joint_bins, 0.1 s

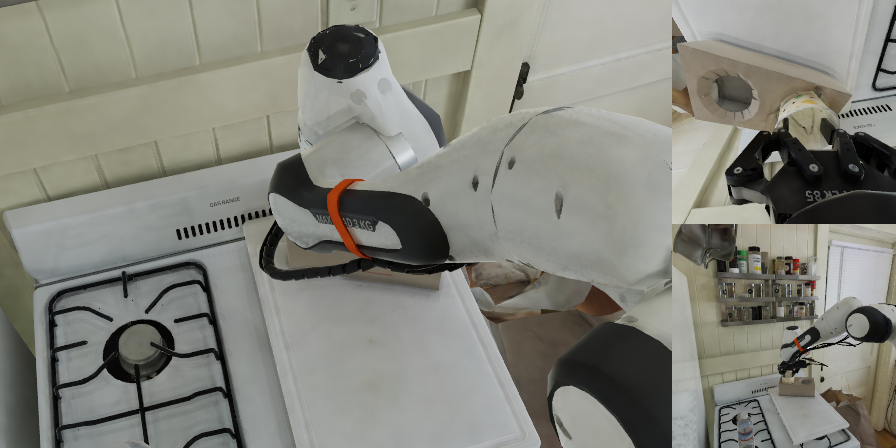R joints -8 28 1 -100 -9 143 29, 722 -103 165, 24 -13 -96, 51 86 2, 51. Camera 196 260 931, 50 -35 -79, -57 -82 0

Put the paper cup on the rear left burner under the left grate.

128 123 128 128 128 124 127 150
